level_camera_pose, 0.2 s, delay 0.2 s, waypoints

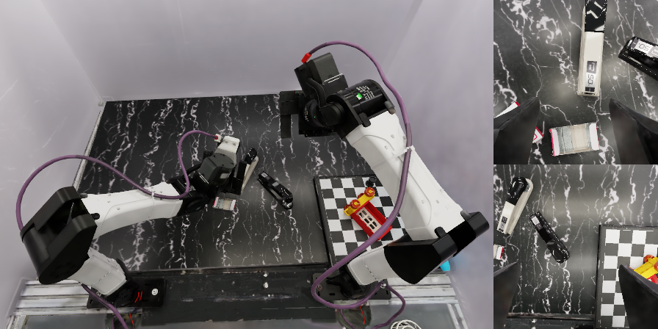R 136 522 442, -3 75 66, 100 -1 5, 92. L -71 722 436, 26 55 79, 94 3 -33, 67. Camera 835, -2 84 55, 100 2 0
R534631360497575566600499505092 L482681359526555579594503467067

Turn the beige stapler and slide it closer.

R534631360497575567600500505092 L486685359532552579592501462066
